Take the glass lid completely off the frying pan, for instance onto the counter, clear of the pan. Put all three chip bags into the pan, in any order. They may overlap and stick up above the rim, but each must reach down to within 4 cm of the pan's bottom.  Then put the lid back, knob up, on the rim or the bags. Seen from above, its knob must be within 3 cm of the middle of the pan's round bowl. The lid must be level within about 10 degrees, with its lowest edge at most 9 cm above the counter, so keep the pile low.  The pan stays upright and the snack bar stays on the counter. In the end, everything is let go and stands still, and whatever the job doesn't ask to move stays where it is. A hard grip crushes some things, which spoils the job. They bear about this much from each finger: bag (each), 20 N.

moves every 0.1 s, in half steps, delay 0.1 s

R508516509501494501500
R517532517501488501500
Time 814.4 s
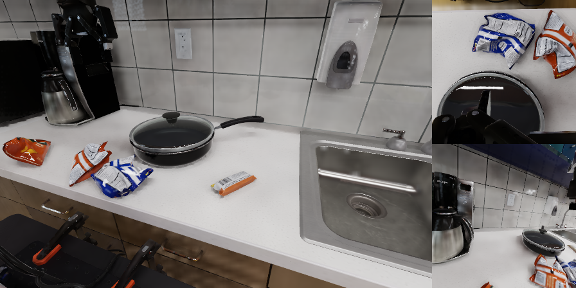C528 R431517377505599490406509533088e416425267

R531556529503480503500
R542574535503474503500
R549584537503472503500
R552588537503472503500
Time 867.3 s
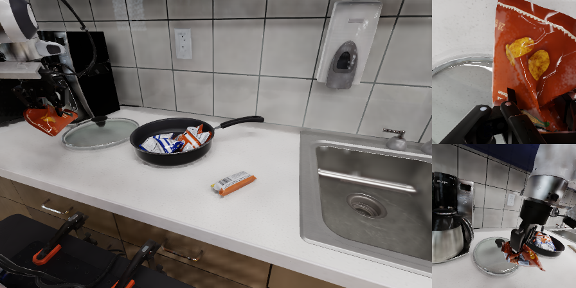C528 R377558404497599513400498490042e424430306

R606494508500544497500
R604494506500544497500
R604496506499544496500
R602496506499544496500
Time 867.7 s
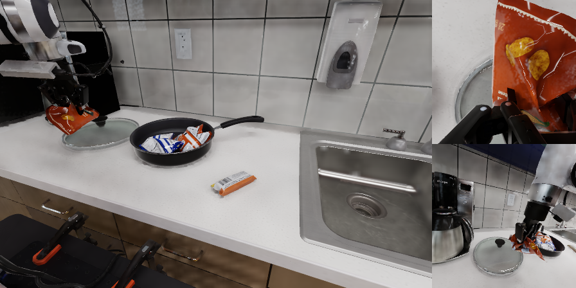C528 R392558408500599514401498512042e425430306

R600496507499544496500
R600494510499542496500
R603492513499542496500
R601492514497542497500
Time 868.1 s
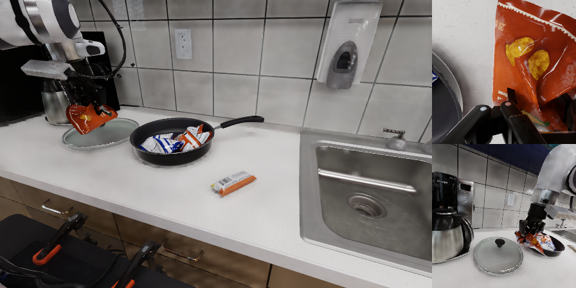C528 R405558411503599514406498533042e427430306

R601494514497542497500
R597496516496542498500
R595500517496542498500
R594502518494542500500
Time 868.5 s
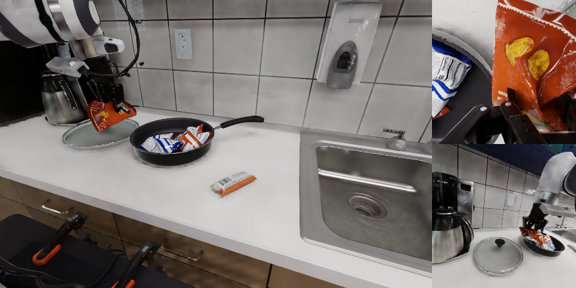C528 R420557414507599514415499553042e430430306

R592506520494542500500
R592506520494542502500
R591508521494542502500
R592506520494542502500
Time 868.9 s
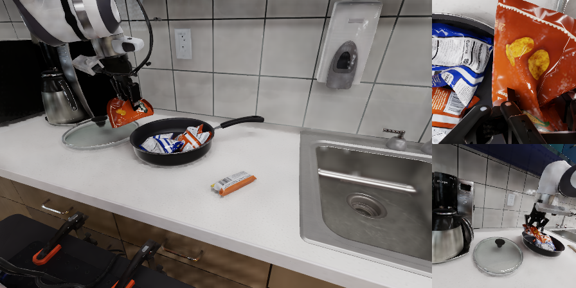C528 R434556418510599512429499570042e434432308

R564506512494528502500
R559506512496526501500
R552506510496526501500
R552506507494526500500
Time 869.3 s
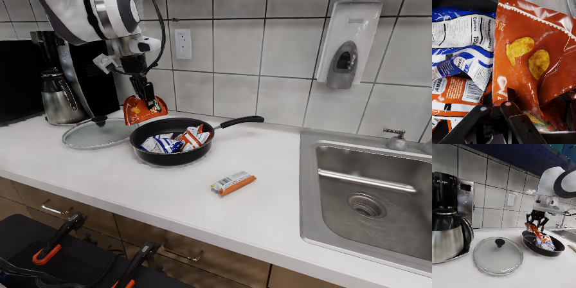C528 R445557421511599511441498581042e438434311

R540506502493518501500
R534508502493514501500
R528508502494514502500
R527506500496514501500
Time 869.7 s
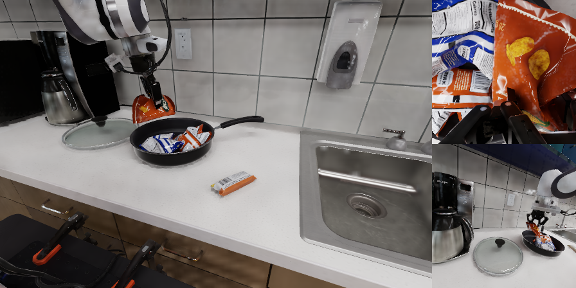C528 R451557423512599509449498586042e440435313

R526506499496512501500
R524506497494510500500
R523506496493510501500
R521506497493510501500
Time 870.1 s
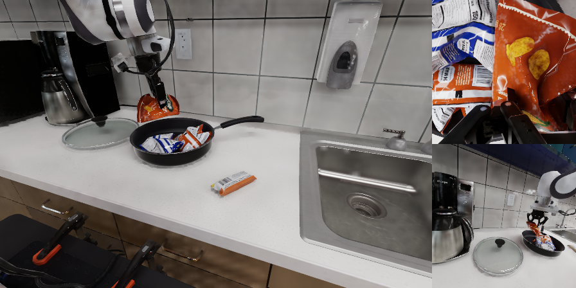C528 R455557424513599509455498589042e441436314

R521506497496508501500
R514508495496506501500
R509508492496504501500
R503508492494502500500
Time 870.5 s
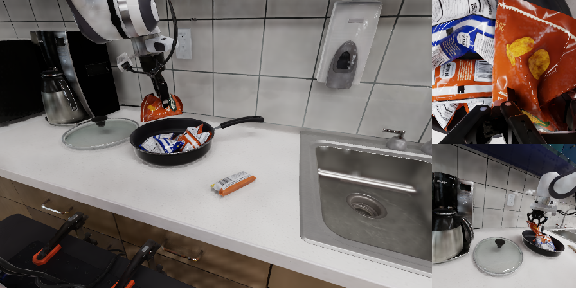C528 R457557425513599508458498591042e442437315

R502506490
R500506492
R500506492
R499504493
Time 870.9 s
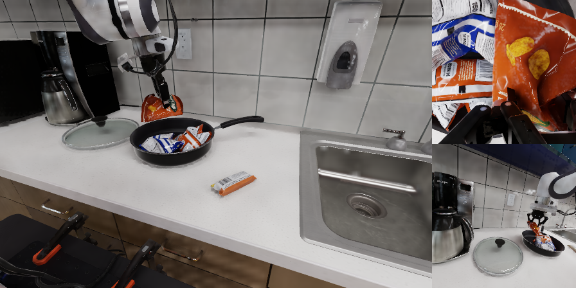C528 R458557425513599507459499591042e443437315

R499504496
hold
hold
hold
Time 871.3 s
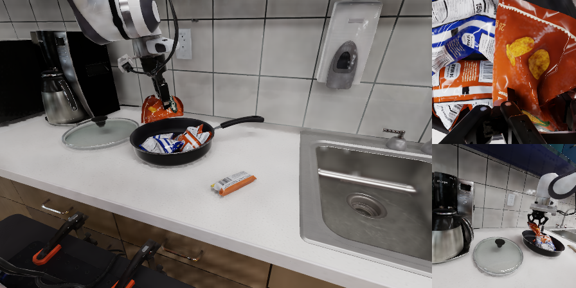C528 R458558424513599505459500591042e443437315

hold
hold
hold
hold
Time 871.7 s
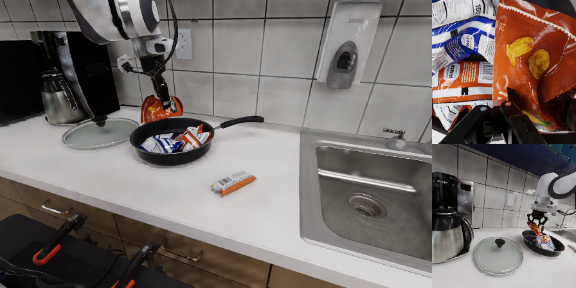C528 R458558424513599505459500591042e443437316

hold
R503516500
R506532500
R504558502
R504576504501502501500
R499588511
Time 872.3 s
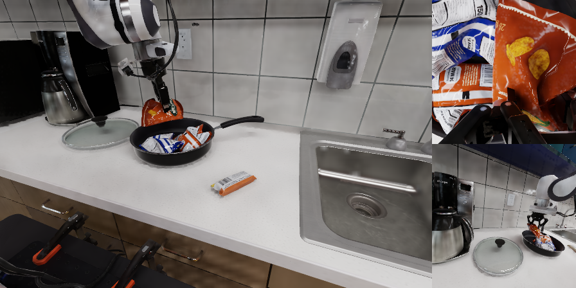C528 R458561423514599504459502591042e444439317

R495590515
R492584518
R492576521
R495560518
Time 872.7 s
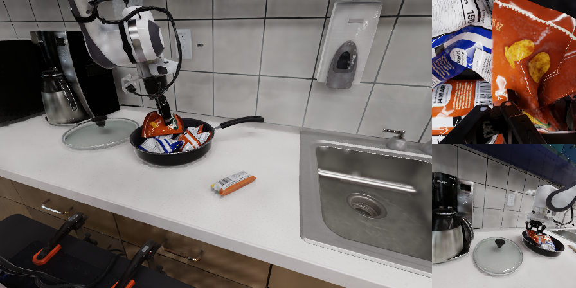C528 R457574424513599504459502591042e448444322

R498550513
R498540504
R500534500
R501522501
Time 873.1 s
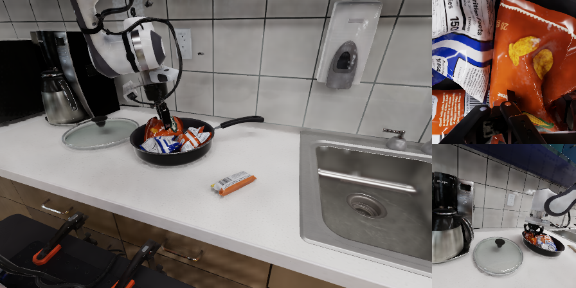C528 R457579426513599504459501591042e449447326

R504512502
R504508502
R504508502
R503508500503500500530
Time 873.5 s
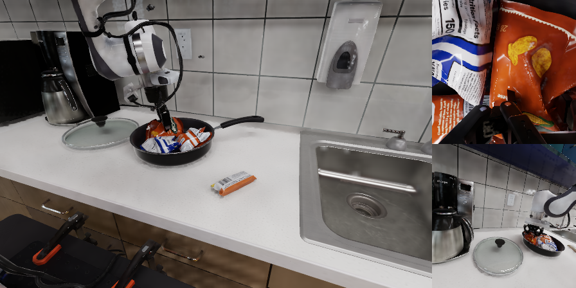C528 R457580426513599504460501591042e449448327

R501506499501500501530
R500504500501500501528
R496500501500500500518
R494498502500498500509
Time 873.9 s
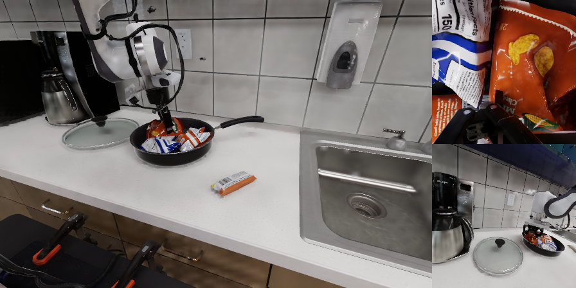C528 R458581426513599505460500592068e449448327

R493496507
R491476505
R491456502
R489412499
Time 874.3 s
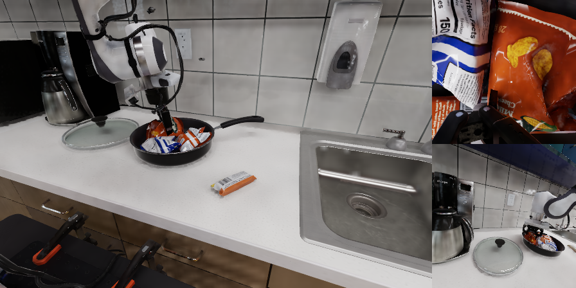C528 R457581427513599506459500591073e449448327

R483374493
R474356486497500500515
R469354480496498501515
R446392481494486502513
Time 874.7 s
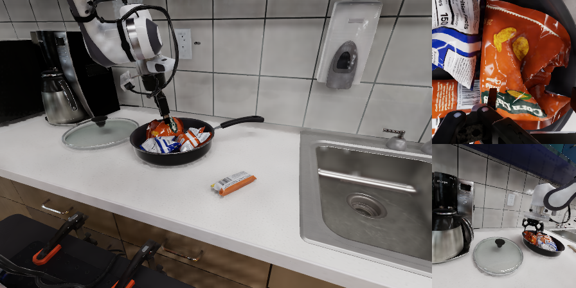C528 R455568429513599508461498592080e446443323

R427432484491474505500
R411470491490468506500
R404492494488466508500
R405500499488466508500
